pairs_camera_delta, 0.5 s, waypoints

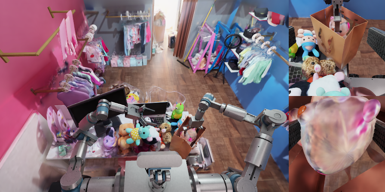R 364 295 1131, 1 67 75, 100 -7 4, 85. L 74 149 957, 85 30 43, 6 76 -65, 92. Camera 1290, -1 -66 -75

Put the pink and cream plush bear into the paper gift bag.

R: position x=+0 y=+20 z=+22 rotation rx=+0.4 ry=-0.1 rz=+0.0 grip=-17 | L: position x=+1 y=+2 z=+1 rotation rx=-0.1 ry=-0.1 rz=+0.3 grip=+1
